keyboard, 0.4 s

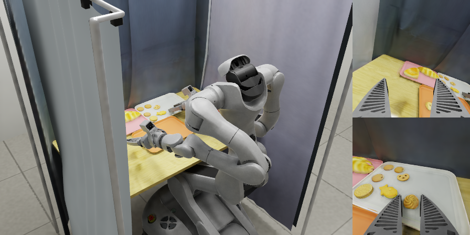R -19 1212 1869, -68 57 47, 57 0 82, 47. L -196 1051 1411, -61 34 72, 65 -31 69, 119. Camera 1235, 0 56 83, 100 0 0

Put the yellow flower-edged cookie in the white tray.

R> a1 r23 s6 z2 L> x1
